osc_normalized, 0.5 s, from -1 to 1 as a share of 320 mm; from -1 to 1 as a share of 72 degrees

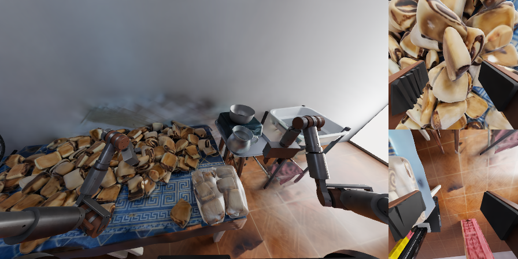R 590 -457 213, 4 0 -100, -3 -100 0, 72. L 644 358 192, 33 -1 -94, -81 -51 -28, 62. Base. Camera 150 -1 814, 77 -1 -63, -1 -100 0

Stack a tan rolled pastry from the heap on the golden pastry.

[0.000, 0.000, 0.000, 0.000, 0.000, 0.000, -1.00, 0.038, -0.025, -0.132, 0.018, -0.001, 0.003, -0.57, 0.000, 0.000, 0.000]
